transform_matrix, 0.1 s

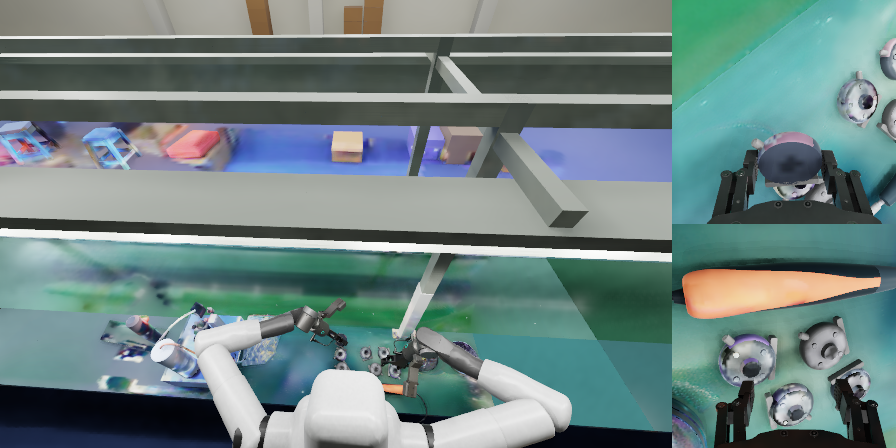R 260 -182 61, -3 35 -94, 4 94 35, 65. L 353 25 61, 5 -48 -88, -58 -73 36, 51. Camera -44 9 1203, 69 4 -72, 5 -100 -1
right matrix: -0.999 0.036 -0.032 0.260 0.022 0.937 0.348 -0.182 0.043 0.347 -0.937 0.061; gripper: 0.065
left matrix: 0.810 -0.584 0.047 0.353 -0.496 -0.726 -0.477 0.025 0.313 0.363 -0.878 0.061; gripper: 0.051

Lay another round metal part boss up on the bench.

right matrix: -0.999 0.035 -0.034 0.261 0.019 0.916 0.400 -0.180 0.045 0.399 -0.916 0.064
left matrix: 0.778 -0.625 0.053 0.349 -0.516 -0.686 -0.512 0.022 0.357 0.371 -0.857 0.066; gripper: 0.011
